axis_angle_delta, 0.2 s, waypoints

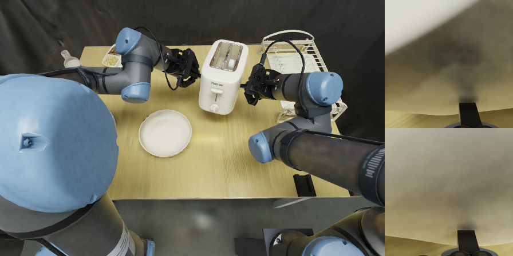R 542 -183 172, 61 39 -69, 79 -27 55, 0. L 595 -28 167, 23 -69 -69, -80 27 -54, 0. Camera 65 5 738, 47 0 -88, 0 -100 0

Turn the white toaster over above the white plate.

right position: -2.5 4.1 0.9; rotation: 0.38 0.83 0.41 5.0; gripper: 0.0
left position: -3.2 3.4 0.8; rotation: 0.13 0.94 0.31 4.6
